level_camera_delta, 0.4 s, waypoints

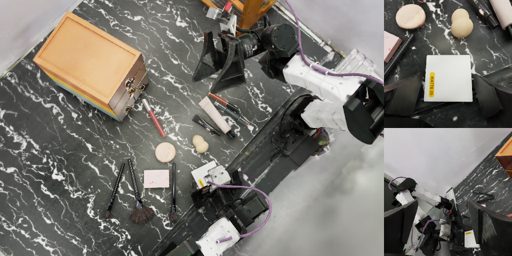R 30 938 310, -87 -18 -45, -42 74 52, 90. L 49 1245 110, -40 45 80, 89 0 45, 90. Camera 1264, 0 98 20, 100 0 0

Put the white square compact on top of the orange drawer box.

R500500500 L500500500500500500473
